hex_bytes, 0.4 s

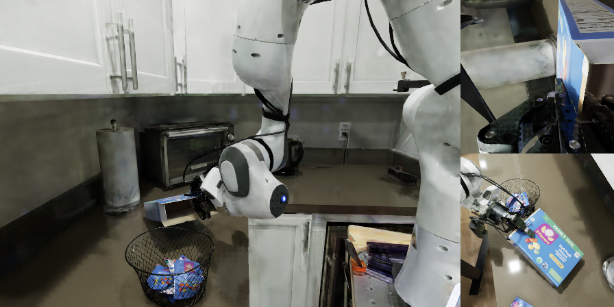R -126 310 749, -66 26 71, 12 96 -24, 7. Camera 447, 0 23 97, 100 0 0

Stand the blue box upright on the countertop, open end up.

7F97297EC7B981181EEDD
